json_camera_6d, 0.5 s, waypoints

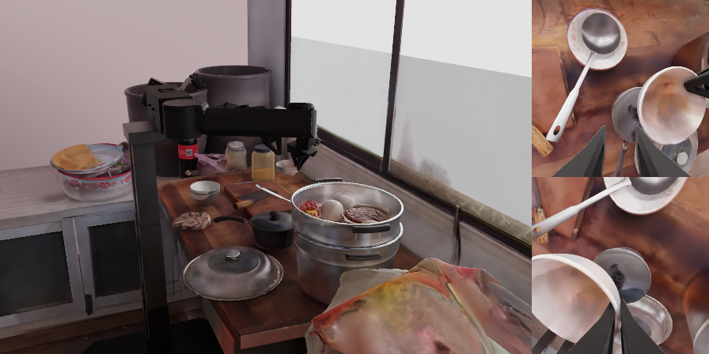R 124 -37 1918, -15 86 49, 76 42 -50, 5. L 50 -100 2006, 44 89 14, 22 5 -97, 28. Camera 923, 0 -94 -34
{"right": {"position": [0.124, -0.037, 1.918], "rotation": [0.632, -0.303, 0.713, 0.760, 0.418, -0.497], "gripper": 0.005}, "left": {"position": [0.050, -0.100, 2.006], "rotation": [0.874, -0.455, 0.170, 0.217, 0.051, -0.975], "gripper": 0.028}}

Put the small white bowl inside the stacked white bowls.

{"right": {"position": [0.122, -0.032, 1.935], "rotation": [0.676, -0.271, 0.685, 0.711, 0.481, -0.512], "gripper": 0.000}, "left": {"position": [0.050, -0.100, 2.005], "rotation": [0.875, -0.453, 0.171, 0.217, 0.051, -0.975], "gripper": 0.030}}
